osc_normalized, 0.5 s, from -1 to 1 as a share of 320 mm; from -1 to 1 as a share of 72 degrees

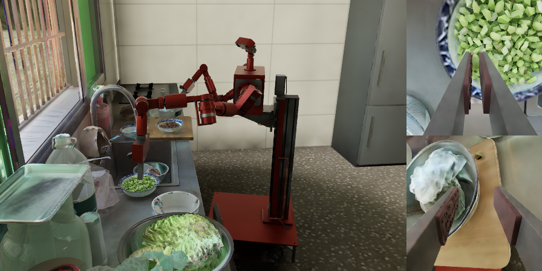R 565 -344 143, 57 37 -73, 10 -92 -39, 35. L 474 786 103, 7 6 -100, 14 -99 -5, 7. Base. Head 31 46. Camera 5 2092 784, 14 -93 -34, -99 -15 0

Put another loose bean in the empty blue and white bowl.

[0.000, 0.000, 0.000, 0.000, 0.000, 0.000, 0.27, -0.009, -0.302, 0.051, -0.009, 0.013, 0.028, 0.92, 0.000, 0.000, 0.001, 0.000, 0.000]
